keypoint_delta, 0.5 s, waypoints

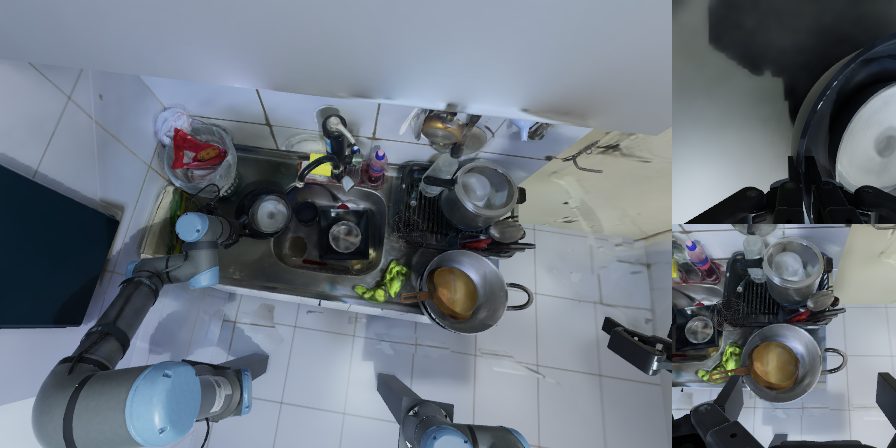R 437 508 1, 5 87 49, 99 1 -12, 88. L -309 1103 306, 18 96 21, 63 -28 73, 6. Camera 1312, 0 96 29, 100 0 0

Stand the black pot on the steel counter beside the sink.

R500500500 L401505443499501498506499506
